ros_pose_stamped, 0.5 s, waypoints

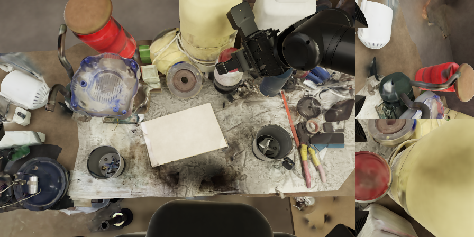R 546 -113 159, 43 25 -87, 50 -86 0, 94. L 369 553 223, 72 -38 -58, -47 -88 0, 94. Camera 145 6 868, 29 6 -95, -1 -100 -7
right_pose: {position: {x: 0.5458, y: -0.1133, z: 0.1593}, orientation: {x: -0.933, y: -0.252, z: -0.249, w: 0.065}}
right_gripper: {position: 0.0944}
left_pose: {position: {x: 0.3694, y: 0.5533, z: 0.2225}, orientation: {x: 0.862, y: -0.214, z: 0.446, w: 0.109}}
left_gripper: {position: 0.0944}

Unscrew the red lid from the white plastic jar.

right_pose: {position: {x: 0.5539, y: -0.1089, z: 0.1434}, orientation: {x: -0.932, y: -0.252, z: -0.251, w: 0.065}}
right_gripper: {position: 0.0538}
